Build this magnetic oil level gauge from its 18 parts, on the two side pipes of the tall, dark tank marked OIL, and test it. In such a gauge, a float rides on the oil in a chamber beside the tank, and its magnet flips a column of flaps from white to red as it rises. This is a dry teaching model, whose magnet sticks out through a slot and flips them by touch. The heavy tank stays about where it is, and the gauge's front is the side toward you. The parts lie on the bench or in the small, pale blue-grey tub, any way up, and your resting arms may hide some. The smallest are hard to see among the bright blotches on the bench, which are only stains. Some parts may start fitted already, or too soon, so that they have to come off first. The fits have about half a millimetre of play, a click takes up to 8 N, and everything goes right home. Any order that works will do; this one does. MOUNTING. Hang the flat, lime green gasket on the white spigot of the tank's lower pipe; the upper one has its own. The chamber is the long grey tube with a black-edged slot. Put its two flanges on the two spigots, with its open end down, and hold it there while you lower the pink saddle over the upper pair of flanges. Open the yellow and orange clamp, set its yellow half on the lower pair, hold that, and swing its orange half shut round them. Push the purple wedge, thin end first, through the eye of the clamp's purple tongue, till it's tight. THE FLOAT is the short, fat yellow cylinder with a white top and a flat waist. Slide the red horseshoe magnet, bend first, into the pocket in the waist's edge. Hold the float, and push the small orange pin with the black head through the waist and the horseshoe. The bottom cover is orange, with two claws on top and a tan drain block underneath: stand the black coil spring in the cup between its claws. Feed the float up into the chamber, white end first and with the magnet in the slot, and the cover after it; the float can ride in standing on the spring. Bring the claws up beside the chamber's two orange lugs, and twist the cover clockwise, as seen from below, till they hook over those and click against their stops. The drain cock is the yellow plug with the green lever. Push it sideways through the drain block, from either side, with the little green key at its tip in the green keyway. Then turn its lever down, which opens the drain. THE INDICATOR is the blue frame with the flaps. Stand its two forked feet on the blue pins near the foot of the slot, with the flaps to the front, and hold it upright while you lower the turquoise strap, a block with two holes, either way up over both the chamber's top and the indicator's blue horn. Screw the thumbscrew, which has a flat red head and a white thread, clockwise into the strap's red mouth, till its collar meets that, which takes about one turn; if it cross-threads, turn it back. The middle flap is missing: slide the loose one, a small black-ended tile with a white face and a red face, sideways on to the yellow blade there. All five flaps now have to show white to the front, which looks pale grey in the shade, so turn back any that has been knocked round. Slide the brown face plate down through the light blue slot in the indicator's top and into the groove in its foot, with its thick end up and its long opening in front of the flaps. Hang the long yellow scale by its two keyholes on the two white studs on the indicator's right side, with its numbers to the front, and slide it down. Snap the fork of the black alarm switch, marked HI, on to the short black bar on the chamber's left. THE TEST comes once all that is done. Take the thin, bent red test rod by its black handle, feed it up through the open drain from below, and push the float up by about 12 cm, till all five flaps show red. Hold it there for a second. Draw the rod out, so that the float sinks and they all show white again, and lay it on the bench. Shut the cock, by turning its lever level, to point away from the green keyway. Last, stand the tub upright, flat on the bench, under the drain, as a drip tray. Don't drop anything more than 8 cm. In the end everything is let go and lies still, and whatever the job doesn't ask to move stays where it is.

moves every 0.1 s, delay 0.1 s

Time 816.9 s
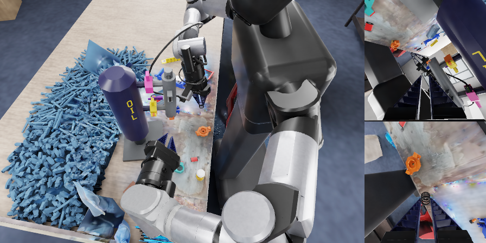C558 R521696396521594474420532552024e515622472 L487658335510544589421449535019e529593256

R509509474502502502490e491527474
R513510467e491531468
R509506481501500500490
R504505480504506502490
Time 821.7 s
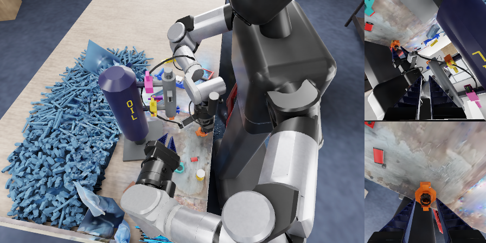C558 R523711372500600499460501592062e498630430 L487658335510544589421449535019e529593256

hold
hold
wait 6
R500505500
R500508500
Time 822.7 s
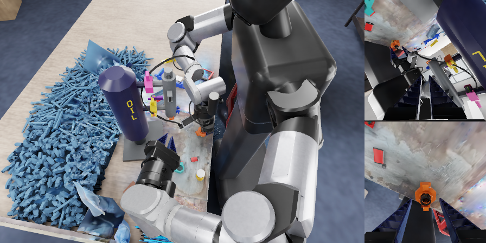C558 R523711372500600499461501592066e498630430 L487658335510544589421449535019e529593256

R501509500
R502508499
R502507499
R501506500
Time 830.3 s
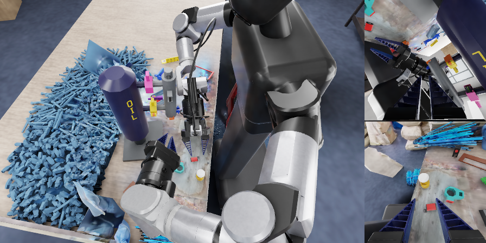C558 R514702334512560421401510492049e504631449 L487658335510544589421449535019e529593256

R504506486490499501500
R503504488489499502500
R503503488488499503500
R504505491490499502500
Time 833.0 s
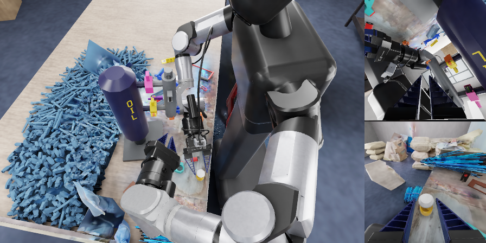C558 R518707315519534408402500479049e503637432 L487658335510544589421449535019e529593256

R500502496
R500501498500501500460
R500501500500501500460
R500500501500500500465
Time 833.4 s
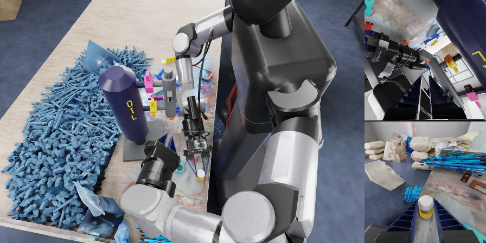C558 R519708314519534408402500480034e503637431 L487658335510544589421449535019e529593256

R499500501500500500467
R499500501500500500467
R499500500500500500467
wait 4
R500489500
R500477500499501501490
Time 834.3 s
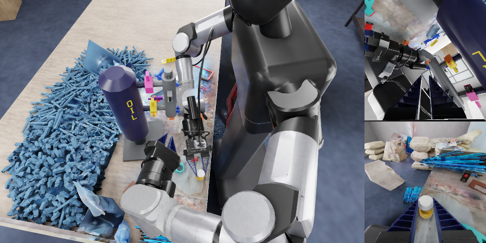C558 R518707315519534408402500480034e505639434 L487658335510544589421449535019e529593256

R502467509495504507490
R506465519493507511490
R507472526494507509490
R506476528495505508490
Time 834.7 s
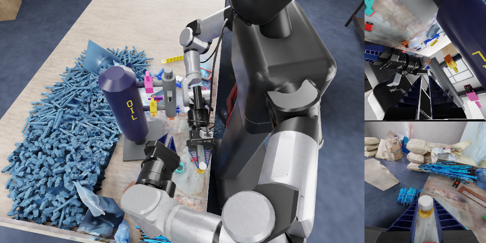C558 R520695322508530405402486487034e515643449 L487658335510544589421449535019e529593256

R505481531496504509490
R504488518498503505490
R502491520499502505490
R500490529499501509490
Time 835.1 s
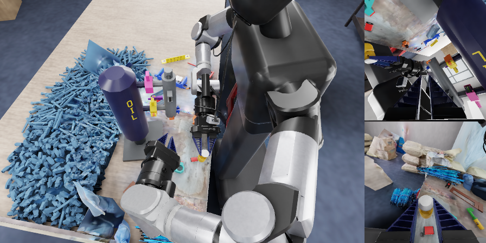C558 R521690331502527404403476491034e526645461 L487658335510544589421449535019e529593256

R500492536499501509490
R501493520499500505490
R497497520501498506490
R495498524501496509490
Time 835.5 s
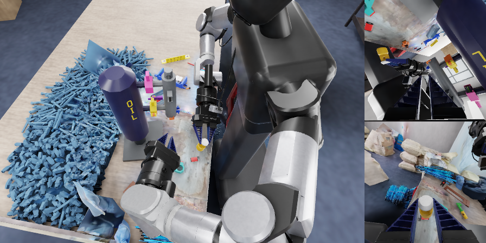C558 R521687343499527404407465491034e530639472 L487658335510544589421449535019e529593256

R494501526502496509490
R496500520501496507490
R494501515502495506490
R493503511503494506490
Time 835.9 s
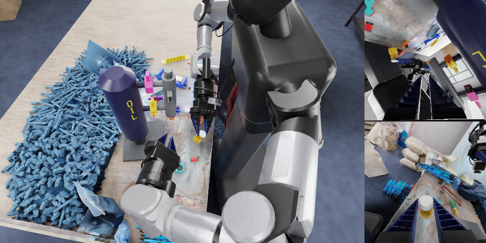C558 R519688351502529404412456484034e526631476 L487658335510544589421449535019e529593256

R493503509502495506490
R495503508502496505490
R496502506502496504490
R496501505501497503490
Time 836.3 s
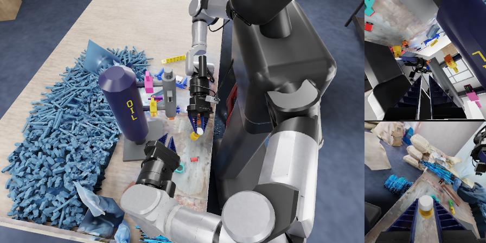C558 R516689354507532405416450477034e521625476 L487658335510544589421449535019e529593256

R498501503
R497502502502495504490
R496502502503491506490
R494502502504490508490
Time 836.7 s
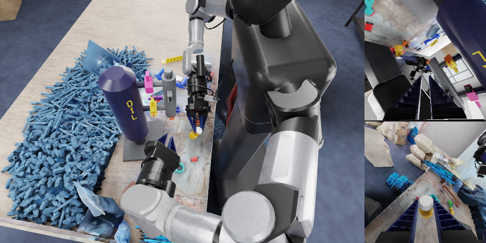C558 R515689355512535407421446470034e517622474 L487658335510544589421449535019e529593256

R498502501502495505490
hold
hold
hold
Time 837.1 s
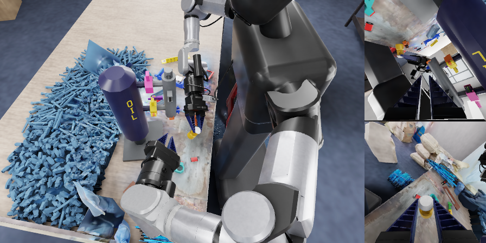C558 R515690356514537408425444466034e513619472 L487658335510544589421449535019e529593256

hold
L500500500502503508500
L500500500503506515500
L501502500504507517500
L501503500504508518500
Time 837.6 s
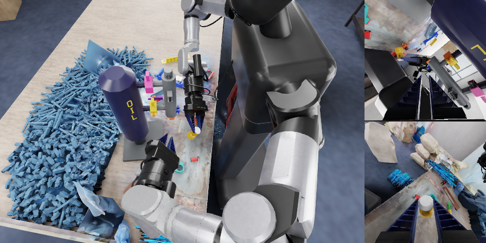C558 R515690356514537408425444466034e513619472 L487658335509542590435434538019e530594256

L502504501504507517529
L502504501504507517529
L503505501504508517517
L503506501504508517500
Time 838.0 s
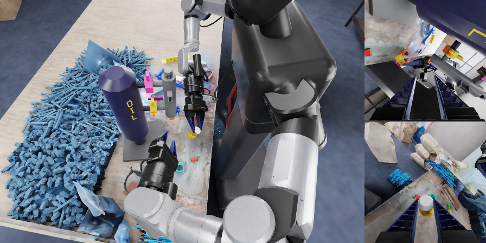C558 R515690356514537408425444466034e513619472 L488659335509539591458418540047e530596255

L503507501504507517500
L503508501504507517500
L503509502503507518500
L504509502503507518500
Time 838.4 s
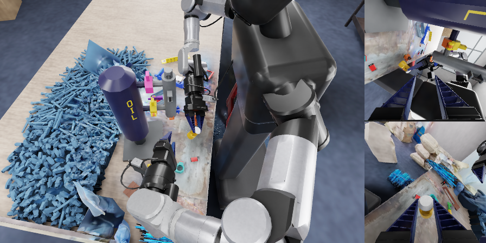C558 R515690356514537408425444466034e513619472 L489663336509537592486409538047e530599255

L505509503504508517500
L505510503504508517500
L505511502504508517500
L505511502504507517500
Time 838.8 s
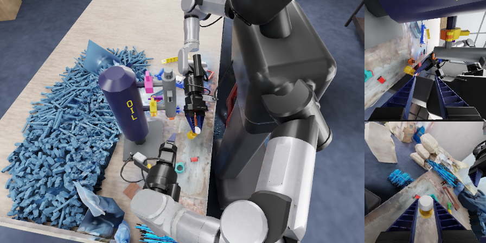C558 R515690356514537408425444466034e513619472 L491667337511534593514407533047e531603255

L505511502504507517500
L505512502504507518500
L505512503504508518500
L505513503504507517500
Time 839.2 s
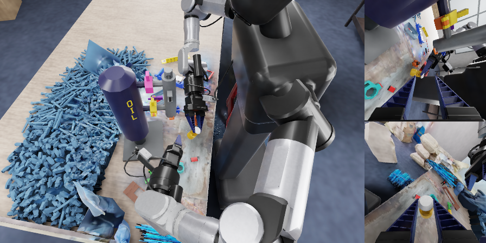C558 R515690356514537408425444466034e513619472 L493671338513532594542412524047e531607256

L505512503504507517500
L506513502503507517500
L505512503504508517500
L505512504504508517500
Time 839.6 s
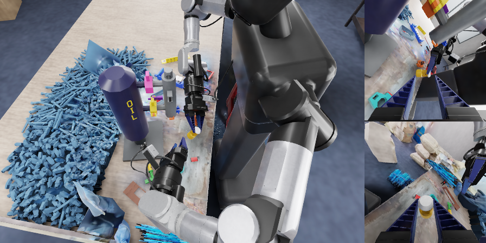C558 R515690356514537408425444466034e513619472 L495676339515531594562423515047e531611256

L505512504504507518500
L505512503504507518500
L506513503504507517500
L506512504504507517500
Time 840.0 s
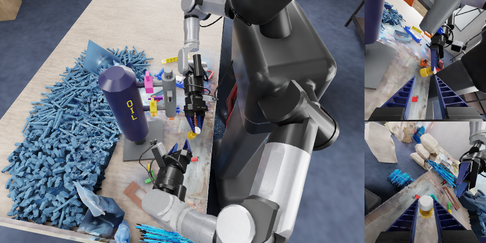C558 R515690356514537408425444466034e513619472 L498681341518529594583445501047e532617258

L506512504504507517500
L505511504504507517500
L504511504503507517500
L505511504503508518500
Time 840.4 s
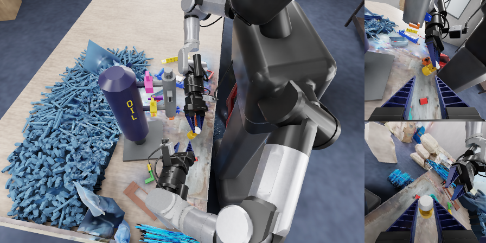C558 R515690356514537408425444466034e513619472 L501686343521529593594468489047e532621259

L504510505504508518500
L504510505504507517500
L504509505504507517500
L504509505504507517500
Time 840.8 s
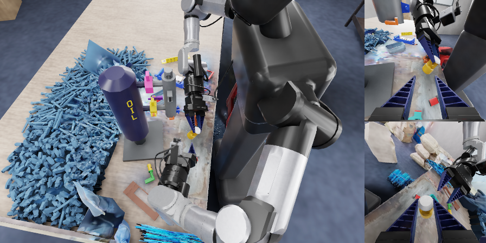C558 R515690356514537408425444466034e513619472 L503690345524530592597494477047e533625260

L504508505504507518500
L504508505504507518500
L504506506504508517500
L503506506504508517500
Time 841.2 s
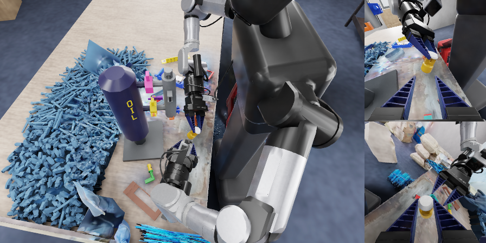C558 R515690356514537408425444466034e513619472 L504693348526532591592521466047e534628261

L503505506504508518500
L503505505504507517500
L502502506503505511500
L502502506501502505500
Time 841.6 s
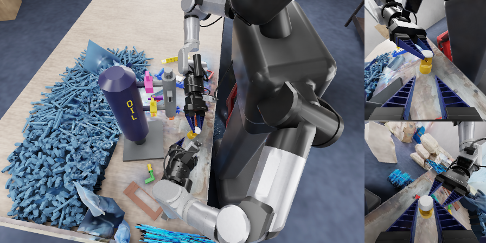C558 R515690356514537408425444466034e513619472 L506695350528533590581541459047e534630263

L502502507501501503500
L502501506501501503500
L502502506501502503500
L502501505501502503500
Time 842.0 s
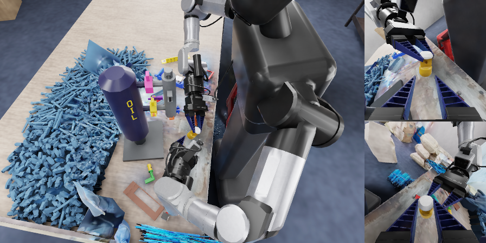C558 R515690356514537408425444466034e513619472 L506696352528533590579545459047e534631263

L501501502
hold
hold
hold
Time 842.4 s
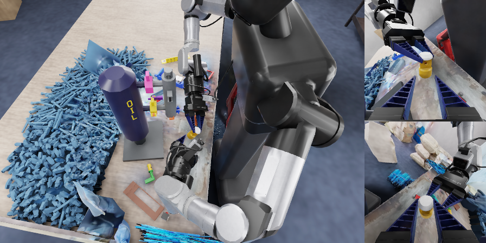C558 R515690356514537408425444466034e513619472 L506696353528533590578546458047e534631264

L501502505498502500500
L503503509497504500500
L503502511498504499500
L502501506
L501502504
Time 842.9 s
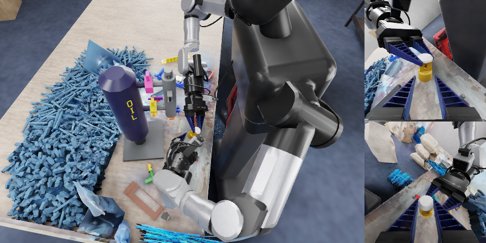C558 R515690356514537408425444466034e513619472 L507697356532536588576545453047e532632265

L501503504
L502502506
L502502506
L503502506
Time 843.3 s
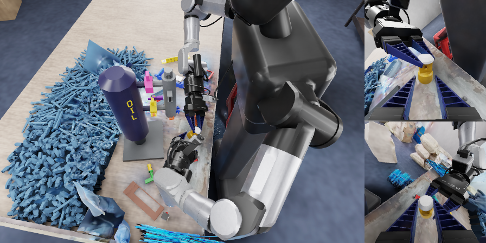C558 R515690356514537408425444466034e513619472 L508698358532536587576545453047e531632266

L502502505
L502501503499500500460
L501500501499500500460
L500499500500500499466
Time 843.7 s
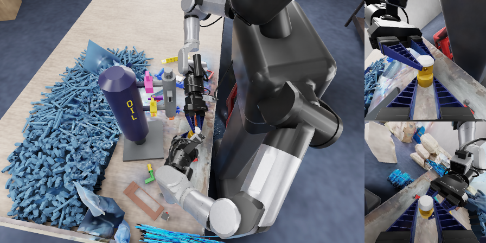C558 R515690356514537408425444466035e513619472 L508698359532537587576545453034e531633266

L500499500500500499466
L500499500500500499466
hold
hold
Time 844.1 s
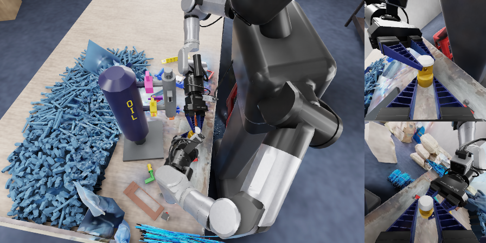C558 R515690356514537408425444466035e513619472 L508698359533537587576545453034e531633266

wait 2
R500501500501500500514
R500501500501500500510
R500501501500500500508
hold
